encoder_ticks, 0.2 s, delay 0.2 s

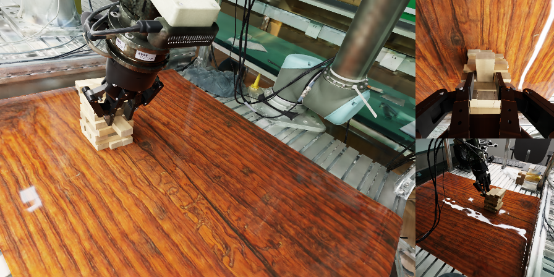R joints -10 -78 98 -113 -111 -98, 552 -109 87, -2 -37 -93, 100 -4 0, 36. Camera 757 244 371, -66 -45 -60, -67 71 21
1935,1163,3168,768,781,936,36

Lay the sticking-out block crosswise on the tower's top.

1929,1159,3162,784,858,928,36
